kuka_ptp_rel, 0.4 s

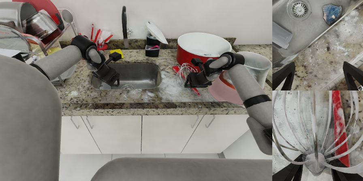R joints -17 26 -5 -101 51 79 7, 577 -199 42, 39 27 -88, 22 -96 -20, 42. L joints -40 49 -36 -104 46 67 -16, 556 196 90, 31 -25 -92, -61 -79 1, 74. Torso joints 688. Base. Camera 65 59 532, 70 3 -72, 2 -100 -2

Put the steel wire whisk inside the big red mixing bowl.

R: PTP_REL {A1 -11.95, A2 3.17, A3 -2.84, A4 2.65, A5 -0.49, A6 3.21, A7 -5.44}
R: GRIP(0.0)
L: GRIP(74.4)
